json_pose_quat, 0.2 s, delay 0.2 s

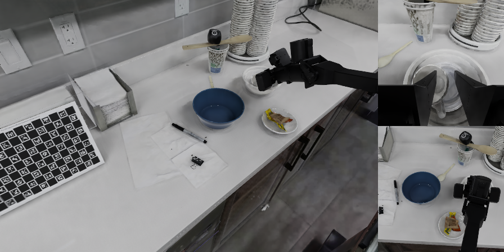R 621 -134 75, 83 -13 -54, -11 -99 6, 28. Camera 210 570 605, 53 -43 -74, -62 -78 1
{"arm": {"position": [0.621, -0.134, 0.075], "rotation": [0.054, 0.878, -0.033, 0.475], "gripper": 0.028}}

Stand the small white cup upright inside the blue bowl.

{"arm": {"position": [0.624, -0.135, 0.065], "rotation": [0.053, 0.878, -0.034, 0.474]}}
